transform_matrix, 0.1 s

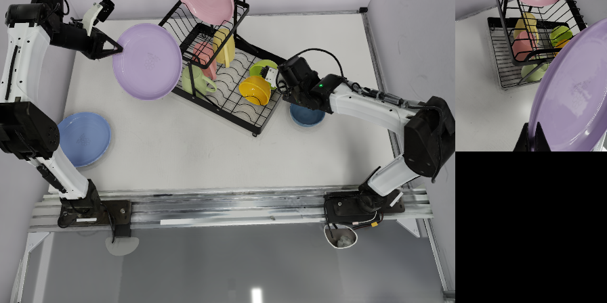R 348 -205 172, 74 -3 -67, -62 35 -70, 40. L 383 288 294, 27 -68 -68, -71 -62 34, 6. Camera -240 3 1009, 40 0 -92, -4 -100 -2
right matrix: -0.254 -0.618 0.744 0.348 -0.936 0.351 -0.028 -0.205 -0.244 -0.704 -0.667 0.172; gripper: 0.040
left matrix: 0.655 -0.707 0.266 0.383 -0.394 -0.620 -0.679 0.288 0.645 0.339 -0.684 0.294; gripper: 0.006

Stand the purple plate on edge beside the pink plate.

right matrix: -0.285 -0.712 0.642 0.344 -0.902 0.425 0.072 -0.223 -0.324 -0.559 -0.764 0.161
left matrix: 0.521 -0.780 0.345 0.406 -0.310 -0.550 -0.776 0.260 0.795 0.298 -0.528 0.351; gripper: 0.000
